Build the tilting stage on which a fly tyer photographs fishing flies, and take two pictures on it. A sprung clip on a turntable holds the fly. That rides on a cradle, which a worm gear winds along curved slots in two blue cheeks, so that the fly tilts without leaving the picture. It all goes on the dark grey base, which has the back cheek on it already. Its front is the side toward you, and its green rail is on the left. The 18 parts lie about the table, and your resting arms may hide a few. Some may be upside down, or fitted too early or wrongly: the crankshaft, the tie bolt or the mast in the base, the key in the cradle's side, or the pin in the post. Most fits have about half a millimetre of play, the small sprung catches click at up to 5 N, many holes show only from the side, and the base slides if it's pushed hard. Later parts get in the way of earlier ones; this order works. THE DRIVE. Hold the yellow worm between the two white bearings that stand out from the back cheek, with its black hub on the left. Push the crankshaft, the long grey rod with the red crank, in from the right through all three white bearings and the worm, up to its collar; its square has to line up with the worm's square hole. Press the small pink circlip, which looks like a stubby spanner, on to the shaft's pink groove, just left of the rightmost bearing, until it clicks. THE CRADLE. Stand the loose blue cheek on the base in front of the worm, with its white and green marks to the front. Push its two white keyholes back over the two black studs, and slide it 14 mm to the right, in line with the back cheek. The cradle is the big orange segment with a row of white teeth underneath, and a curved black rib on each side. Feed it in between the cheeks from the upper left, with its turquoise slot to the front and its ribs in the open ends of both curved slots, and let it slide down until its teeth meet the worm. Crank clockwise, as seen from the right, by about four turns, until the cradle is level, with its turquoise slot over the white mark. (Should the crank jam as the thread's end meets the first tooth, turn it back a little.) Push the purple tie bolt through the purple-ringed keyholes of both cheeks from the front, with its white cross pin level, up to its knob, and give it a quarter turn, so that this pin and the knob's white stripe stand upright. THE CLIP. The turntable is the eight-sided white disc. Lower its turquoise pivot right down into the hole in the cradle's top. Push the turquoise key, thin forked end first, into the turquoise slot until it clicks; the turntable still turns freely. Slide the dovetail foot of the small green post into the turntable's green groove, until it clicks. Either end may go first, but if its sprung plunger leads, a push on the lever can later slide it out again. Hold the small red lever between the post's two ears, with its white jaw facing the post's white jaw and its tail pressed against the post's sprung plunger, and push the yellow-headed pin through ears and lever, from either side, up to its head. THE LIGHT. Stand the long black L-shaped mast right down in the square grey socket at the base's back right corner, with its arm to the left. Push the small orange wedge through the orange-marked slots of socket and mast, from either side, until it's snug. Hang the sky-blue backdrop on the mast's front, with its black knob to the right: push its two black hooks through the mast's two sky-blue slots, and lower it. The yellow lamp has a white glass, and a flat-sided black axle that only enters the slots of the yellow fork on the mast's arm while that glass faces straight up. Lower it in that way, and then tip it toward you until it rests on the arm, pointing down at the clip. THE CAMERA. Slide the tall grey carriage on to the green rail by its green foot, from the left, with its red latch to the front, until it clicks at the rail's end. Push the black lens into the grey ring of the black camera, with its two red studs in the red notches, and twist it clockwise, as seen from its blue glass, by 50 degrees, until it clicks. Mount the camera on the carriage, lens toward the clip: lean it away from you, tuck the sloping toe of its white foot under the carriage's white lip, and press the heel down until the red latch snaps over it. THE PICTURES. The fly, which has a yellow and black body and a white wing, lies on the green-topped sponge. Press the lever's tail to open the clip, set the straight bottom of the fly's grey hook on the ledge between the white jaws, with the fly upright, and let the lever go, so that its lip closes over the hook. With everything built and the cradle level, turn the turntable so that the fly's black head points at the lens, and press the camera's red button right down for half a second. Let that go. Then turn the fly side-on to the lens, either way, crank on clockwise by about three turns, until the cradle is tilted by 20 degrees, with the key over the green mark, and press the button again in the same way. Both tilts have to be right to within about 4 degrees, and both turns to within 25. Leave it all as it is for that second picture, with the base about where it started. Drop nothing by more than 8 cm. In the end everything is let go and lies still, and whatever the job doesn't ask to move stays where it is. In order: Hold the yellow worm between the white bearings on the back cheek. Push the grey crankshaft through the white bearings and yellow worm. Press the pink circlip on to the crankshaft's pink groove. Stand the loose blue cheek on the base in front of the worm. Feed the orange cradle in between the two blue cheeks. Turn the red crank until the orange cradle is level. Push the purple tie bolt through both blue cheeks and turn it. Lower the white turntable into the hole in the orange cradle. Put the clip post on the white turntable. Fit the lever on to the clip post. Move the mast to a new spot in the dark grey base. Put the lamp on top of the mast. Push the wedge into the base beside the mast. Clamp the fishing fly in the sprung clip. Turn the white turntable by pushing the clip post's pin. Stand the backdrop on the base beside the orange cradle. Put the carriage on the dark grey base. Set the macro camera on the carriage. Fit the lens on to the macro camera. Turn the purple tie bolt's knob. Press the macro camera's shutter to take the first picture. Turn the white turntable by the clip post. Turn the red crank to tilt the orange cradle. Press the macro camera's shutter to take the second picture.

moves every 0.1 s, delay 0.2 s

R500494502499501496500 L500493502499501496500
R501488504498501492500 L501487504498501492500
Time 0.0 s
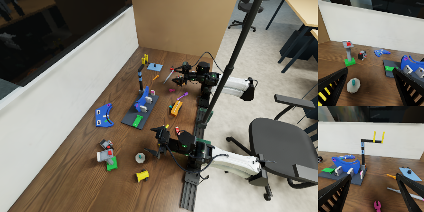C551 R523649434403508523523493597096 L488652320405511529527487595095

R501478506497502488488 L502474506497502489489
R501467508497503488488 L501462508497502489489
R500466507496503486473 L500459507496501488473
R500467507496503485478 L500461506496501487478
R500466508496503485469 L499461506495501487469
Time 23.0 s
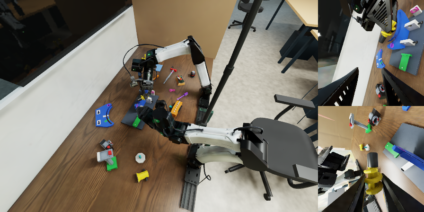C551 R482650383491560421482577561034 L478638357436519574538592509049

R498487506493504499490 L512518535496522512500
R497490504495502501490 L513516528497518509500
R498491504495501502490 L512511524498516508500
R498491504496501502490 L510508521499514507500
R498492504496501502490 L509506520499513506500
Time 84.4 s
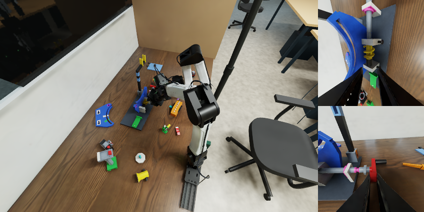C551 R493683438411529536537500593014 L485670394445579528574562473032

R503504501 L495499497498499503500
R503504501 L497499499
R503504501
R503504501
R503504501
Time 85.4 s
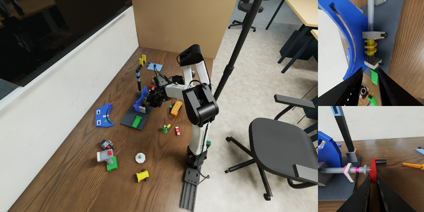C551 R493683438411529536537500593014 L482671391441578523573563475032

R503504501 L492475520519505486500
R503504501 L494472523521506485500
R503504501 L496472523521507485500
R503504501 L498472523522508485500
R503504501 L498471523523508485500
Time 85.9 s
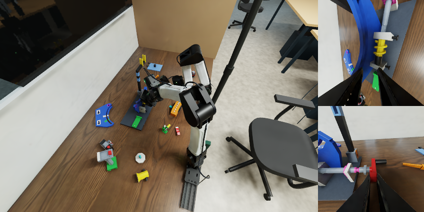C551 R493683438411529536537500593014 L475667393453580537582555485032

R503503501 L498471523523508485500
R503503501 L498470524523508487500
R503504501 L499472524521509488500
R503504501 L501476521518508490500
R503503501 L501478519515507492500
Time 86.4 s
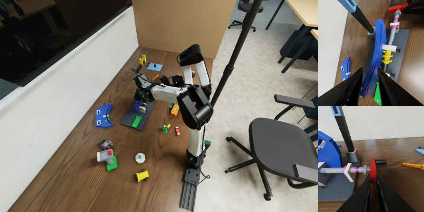C551 R493683438411529536537500593014 L471660397468575558589544492032

R502503501 L503481516511506494500
R502503501 L504483513508504496500
R502503501 L504485511506503497500
R502503501 L502486509505502498500
R502502501 L502487509505502499500
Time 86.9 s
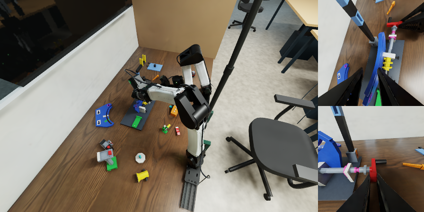C551 R493683438411529536537500593014 L471658400475571565592539492032

R502502501 L502488508505502499500
R502502501 L502490506504502499500
R501502501 L501492505
R501502501 L500495503
R501502501
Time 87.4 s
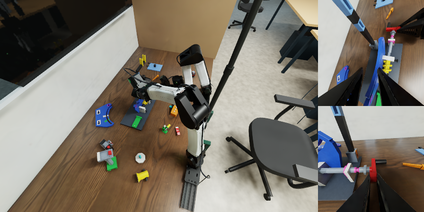C551 R493683438411529536537500593014 L471655402477569569592539492032

R502502501
R502502501
R502502501
R501502501500500499514
R501502501
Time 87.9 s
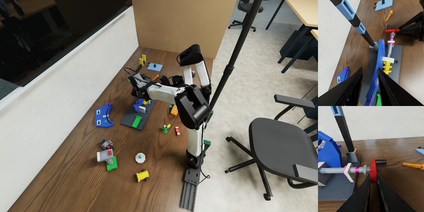C551 R493683438411529536537500593014 L471655402478569569592538492032

R501500501500500500496
R495486500501500505489
R494486499501499506500
R494486499501499506500
R495487499501499505500
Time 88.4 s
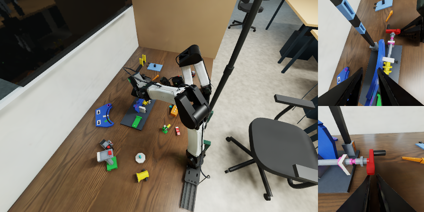C551 R496688439414535536538498593014 L471654402477568569592539492032

R495488500501500504500
R495489500501500504500
R495490500501500504500
R497497499
R500503499
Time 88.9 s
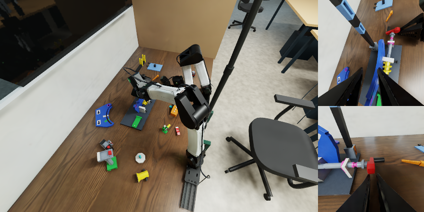C551 R494684439412531536538500593014 L471654402477568569592539492032

R500503499
R500503500
R500503500
R501503500
R501504500
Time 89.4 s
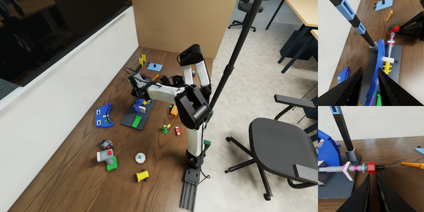C551 R494683439412530536538500593014 L471654402477568569592539492032

R501504500
R501504501
R501504501
R501503500
R500503497
R500502495
R499502492
R498502490499499499500
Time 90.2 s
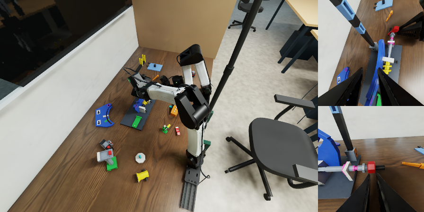C551 R494684439412530536538500592014 L471654402477568569592539492032

R498502490
R497501489
R496498490499500500500
R497497491
R497495492
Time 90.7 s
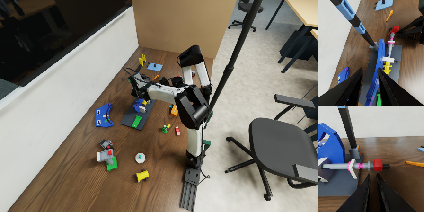C551 R493685435412533535536498593014 L471654402477569569592539492032

R497493493498501502500
R497493494498502502500
R497491494498502503500
R496490494498501504500
R496491495498501504500
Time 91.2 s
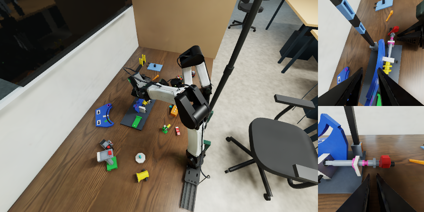C551 R493687432413535535536496593014 L471654402477569569592539492032

R496491494498501503500
R497492493498501503500
R498492495498501503500
R498491497498501504500
R498491498498501503500
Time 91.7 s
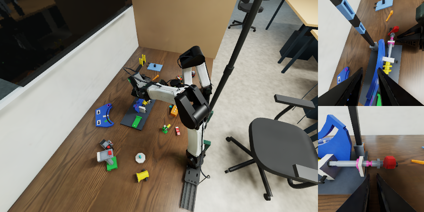C551 R492687431413534535536496593014 L471654402477569569592539492032

R498491498498501503500
R498491497498501504500
R498493498498500503500
R499496499
R499497500
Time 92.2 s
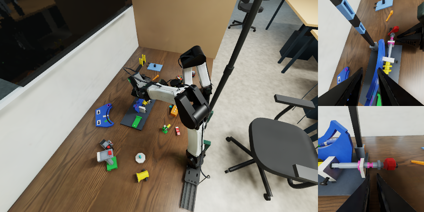C551 R492685430413533536537498593014 L471654402477569569592539492032

hold
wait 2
R501502500
R501503500
R501503500500500499505
R502505500500500498505
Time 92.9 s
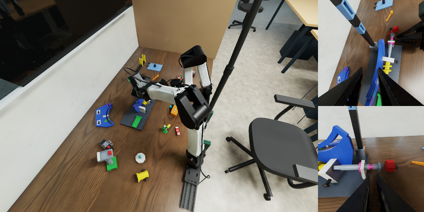C551 R491684430412531536537499593014 L471654402477569569592539492032

R502505500
R502505500
R502505500
R501504500
R506502498
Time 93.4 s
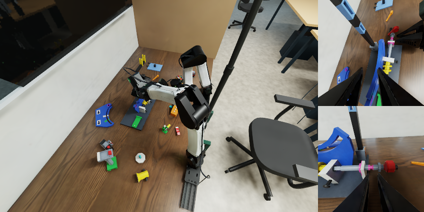C551 R491684430412532536537499593019 L471654402477569569592539492032

R511500496
R517497494
R518494494
R516492496
R514494498
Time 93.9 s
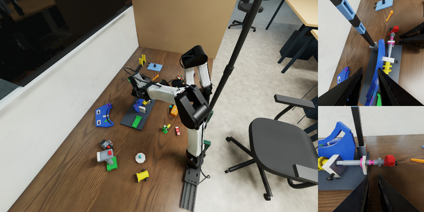C551 R495684428412534534536499593019 L471654402477569569592539492032

R512494499
R511495500
R511495500
R512496499
R511496499
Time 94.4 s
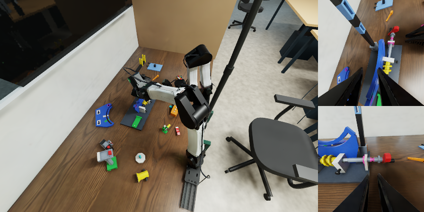C551 R499683427412533534536499593019 L471654402477569569592539492032

R508497500
R506498501
R505499502
R504499502
R504499502
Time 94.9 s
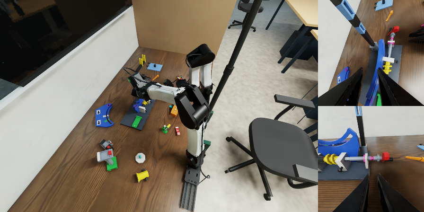C551 R501682426412533534536499593019 L471654402477569569592539492032

R504498502
R503498501
hold
hold
hold
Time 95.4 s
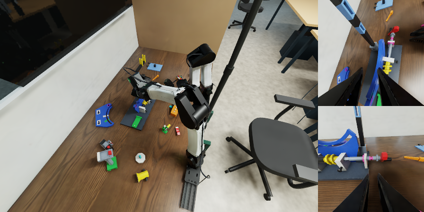C551 R501681427412533535537499593019 L471654402477568569592539492032

hold
hold
R498502504497497499500 L503498489499496498500
R497505508494494498500 L505496477499492497500
R495504509490490495500 L509493464499486495500
R494504505488486492500 L512489454499482493500
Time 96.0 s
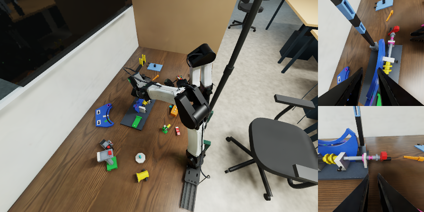C551 R502682428413534535537500593019 L471655401476569568592538494032

R491495498489486497500 L511488462500485494500
R486488494487484498495 L510490461500483494500
R486488495486483495495 L512495457498481492500
R485483495489486499500 L511498464498484493500
R483477494488485501500 L509494464500482494500
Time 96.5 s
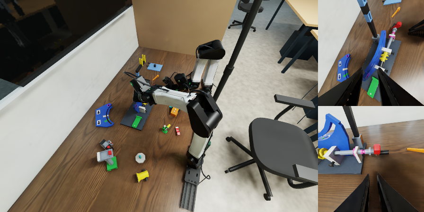C551 R504686433418554521530509595015 L474651386468572561594531512032

R487481496486485496500 L511496459499480493500
R488481498489488499500 L511499464499483494500
R485473497487487502495 L509495464500482495500
R488477499485486498495 L511497459499480493500
R489478500488489500500 L510500466499483494500
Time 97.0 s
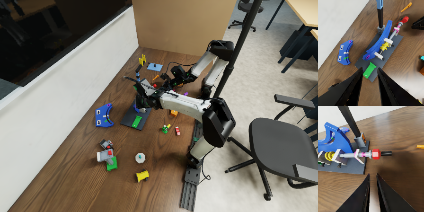C551 R502683433422562502522524595012 L476647374460574554591526531032

R486472500487488503500 L509497465500482495500
R490475501484488501500 L512499460500480493500
R490478502488490502500 L510501465500483494500
R489478502486490503500 L509498465501482495500
R493483504482490499500 L512500460500480494500
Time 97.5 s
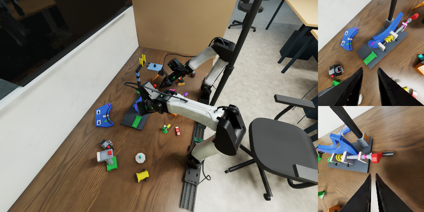C551 R501677435427567484518540590010 L479645360454577544583520551032

R493485505486492500500 L511502467499484495500
R492482506485492503495 L510499466500483496500
R493483507482492502495 L512500461500480494500
R493486507485493503500 L511501467500484495500
R493486508484493505496 L510499466501482496500
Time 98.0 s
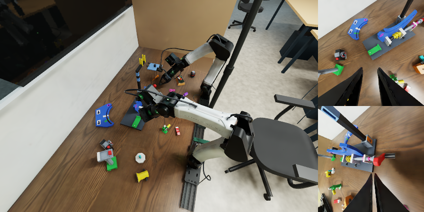C551 R501673436434567467518557580001 L482643347452581534572514568032

R494486510481494504500 L512500461500481495500
R494488510484495504500 L511501467500484496500
R493489511484496506500 L510498466500483497500
R494490512482496506500 L512499462500481496500
R494493512484497506500 L510499467500484497500
